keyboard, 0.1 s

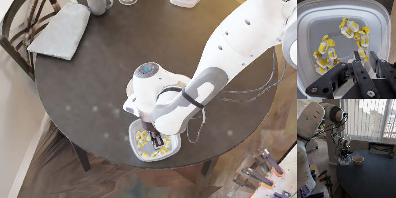R 25 1023 457, 10 97 -20, 29 -22 -93, 23. Camera 1082, 0 85 53, 100 0 0

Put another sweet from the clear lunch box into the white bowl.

> d1 f5 s2
